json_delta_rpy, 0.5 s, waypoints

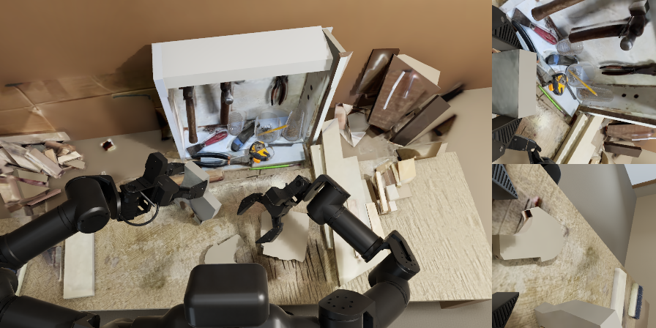R 339 -45 89, -41 70 -58, 86 50 0, 108. L 457 100 272, 58 -53 -62, -67 -74 0, 80. Camera -30 -35 1223, 48 -2 -88, -2 -100 1

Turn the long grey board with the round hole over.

{"right": {"position": {"x": 0.1, "y": 0.0, "z": 0.0}}, "left": {"position": {"x": -2.9, "y": 0.3, "z": 5.6}, "rotation": {"roll": -3.1, "pitch": -3.6, "yaw": 1.2}, "grip": 0.36}}
